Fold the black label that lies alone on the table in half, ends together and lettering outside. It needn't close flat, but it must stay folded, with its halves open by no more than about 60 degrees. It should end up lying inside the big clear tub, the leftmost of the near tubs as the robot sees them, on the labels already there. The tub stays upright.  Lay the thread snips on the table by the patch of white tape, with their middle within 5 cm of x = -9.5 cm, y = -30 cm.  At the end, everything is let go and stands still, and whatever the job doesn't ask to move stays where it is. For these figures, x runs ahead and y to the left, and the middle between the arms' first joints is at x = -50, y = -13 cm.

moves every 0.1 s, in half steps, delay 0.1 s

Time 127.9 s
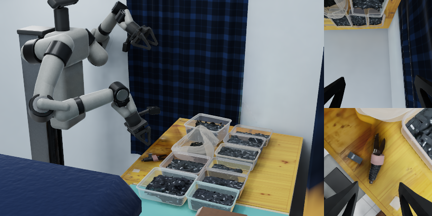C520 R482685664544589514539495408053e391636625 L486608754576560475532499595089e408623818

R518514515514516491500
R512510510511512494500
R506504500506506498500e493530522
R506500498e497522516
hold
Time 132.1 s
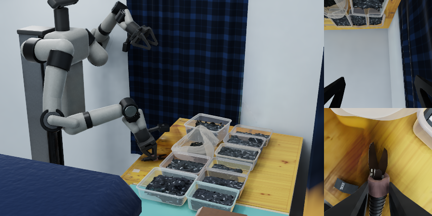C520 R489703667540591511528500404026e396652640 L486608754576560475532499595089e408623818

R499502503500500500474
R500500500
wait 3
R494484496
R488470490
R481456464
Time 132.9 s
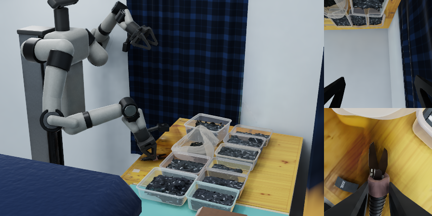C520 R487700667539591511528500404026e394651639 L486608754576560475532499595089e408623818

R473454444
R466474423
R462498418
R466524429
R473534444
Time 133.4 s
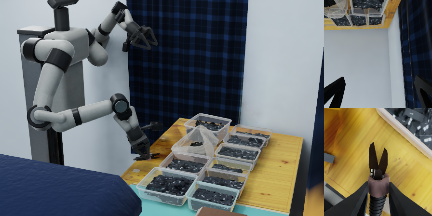C520 R480696648540591510527498404026e387645630 L486608754576560475532499595089e408623818

R483538472
R486540480
R492526495
R495518504
R497508503
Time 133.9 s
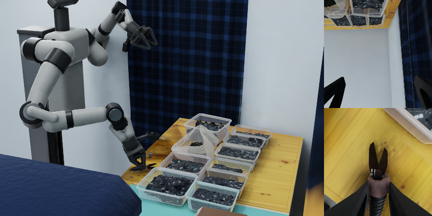C520 R479702644540591510527499404026e382641627 L486608754576560475532499595089e408623818

R499504504
R499500504
R499502504
R499502504
R499502504
hold
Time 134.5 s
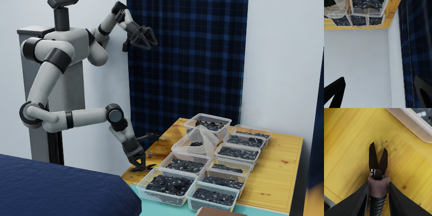C520 R478703645540591511527500404026e382641627 L486608754576560475532499595089e408623818

hold
hold
R498500501500500500522
R498500501500500500522
R500500500500500500520
hold
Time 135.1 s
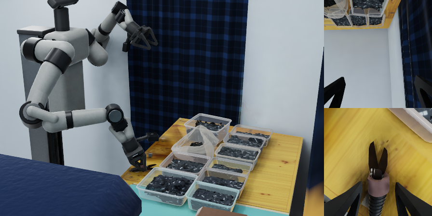C520 R478703645540591511528500404046e382641627 L486608754576560475532499595089e408623818

hold
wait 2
R493484498
R483468495
R465450479
R450442467
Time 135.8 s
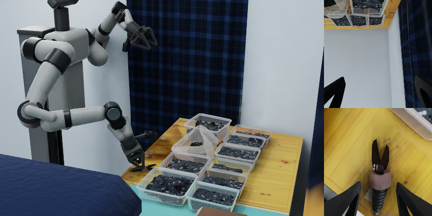C520 R476697644541590513528501404046e378637624 L486608754576560475532499595089e408623818

R428446454e436430458
R415452452e424410455
R418464449
R424480462498498505500
R433502486503496508500
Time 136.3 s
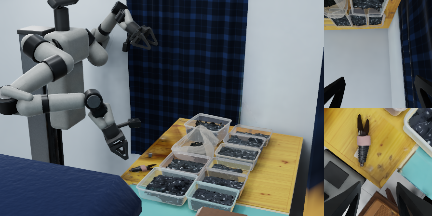C520 R460683630542590509526497404046e363624618 L486608754576560475532499595089e408623818

R447508496503498508500
R468512505504498505500
R487506505
R497500503
hold
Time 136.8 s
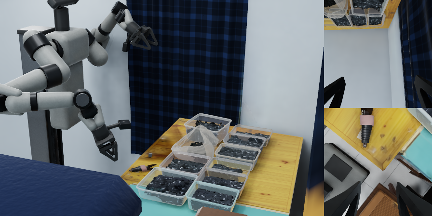C520 R453684630539591512527501404047e356624620 L486608754576560475532499595089e408623818

R502496499
hold
hold
hold
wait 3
L501516496491500505460
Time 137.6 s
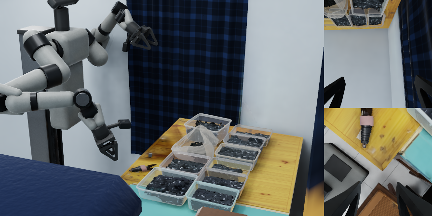C520 R453684630540591512528500404047e356624620 L486608754576560475532499595089e408624818

L501530491481500511460
L501558485468500522472
L501572478460500530492e477558479
L498582477455498535500e473564474
L496574476455496534500
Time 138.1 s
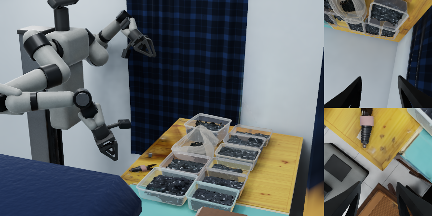C520 R453684630540591512528500404047e356624620 L486622750562566456529533590046e402631816

L491578476455494535500
L489590476458492541500
L485590476460492542500
L483588476465492543500
L479584478467492544500
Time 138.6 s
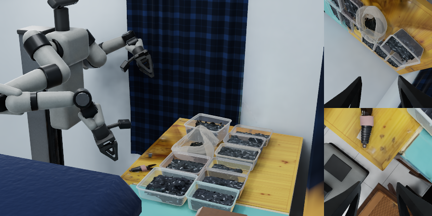C520 R453684630540591512528500404047e356624620 L483642744542563435505570571046e393638812

L480582480469490543500e477534479
L480580482472486544500e476542470
L483578483473484544500
L484574480477486542500
L484580480482486543500e485528476
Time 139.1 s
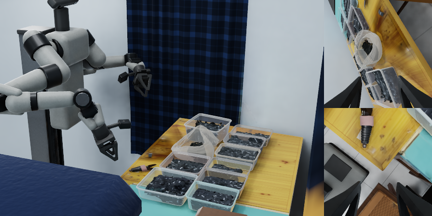C520 R453684630540591512528500404047e356624620 L478662738525557422468581549046e390644808

L496578465495488538500e508530482
L514568450505492532500
L529554434516500520500
L531550421523506511500e591514505
L532538418525510499500e595514497
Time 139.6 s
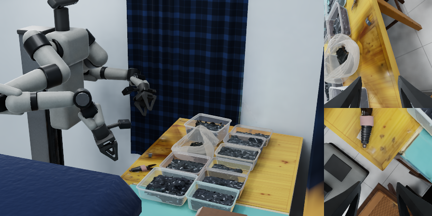C520 R453684630540591512528500404047e356624620 L480681725513567427444566550046e398648807

L535526421527510492500
L537518427529510485500
L533512428527512480500
L528506432525512476500
L527506433526512473500
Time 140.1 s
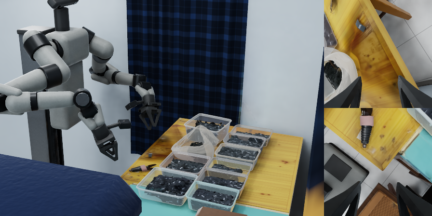C520 R453684630540591512528500404047e356624620 L485689706514580442457558569046e419650803

L524504438526512471500
L520500437526512471500
L514498439528514471500
L507496438530516470500
L499494439537522472500
